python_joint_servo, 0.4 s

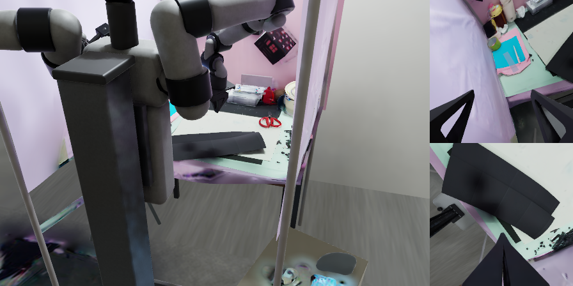R joints -93 40 -99 -104 88 52 1, 361 -99 167, 9 7 -99, 83 -56 3, 0. L joints -127 108 -125 -141 64 35 11, 276 266 315, 78 2 -63, -30 -87 -40, 89. Camera -730 -434 720, 82 26 -52, 30 -95 0
right.servo_j([-1.615, 0.694, -1.728, -1.813, 1.540, 0.902, 0.022])
right.gripper.move(0.000)
left.servo_j([-2.220, 1.891, -2.186, -2.461, 1.117, 0.615, 0.197])
left.gripper.move(0.089)

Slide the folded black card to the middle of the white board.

right.servo_j([-1.525, 0.587, -1.810, -1.776, 1.478, 0.845, -0.020])
